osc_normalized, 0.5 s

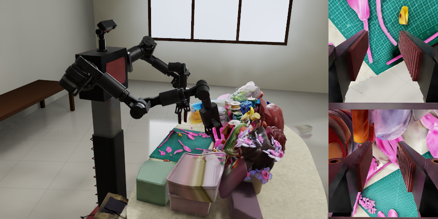R 655 -50 124, 19 33 -92, -64 -67 -37, 31. L 380 206 92, 0 0 -100, -55 -83 0, 38. Camera 939 -1677 888, -32 88 -34, 94 34 0

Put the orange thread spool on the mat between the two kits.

[0.216, -0.069, 0.119, -0.190, -0.089, -0.274, 0.23, 0.000, 0.000, 0.000, 0.000, 0.000, 0.000, 0.06]
